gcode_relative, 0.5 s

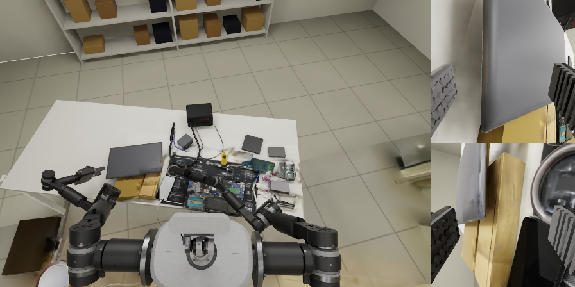R 538 225 95, 39 81 -43, 8 -50 -86, 60. L 527 685 112, 60 -59 -55, 9 -63 77, 63. Camera -108 -47 1428, 54 1 -84, 2 -100 0

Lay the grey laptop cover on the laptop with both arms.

T1 G91 G1 X-0.7 Y1.6 Z2.3 A0.0 B0.0 C0.0 S60.2
T2 G91 G1 X2.3 Y-6.2 Z-18.4 A-5.5 B-0.8 C-0.1 S52.6
